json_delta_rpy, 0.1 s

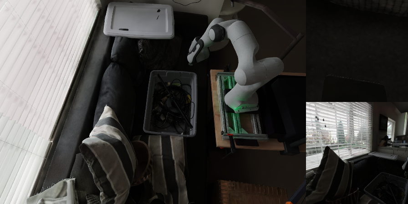R 249 -540 132, 9 -16 -98, -11 -98 15, 36. Camera 502 634 1547, 4 -45 -89, -100 -7 -1

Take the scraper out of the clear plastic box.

{"arm": {"position": {"x": -0.3, "y": 0.3, "z": -20.7}, "grip": 0.37}}
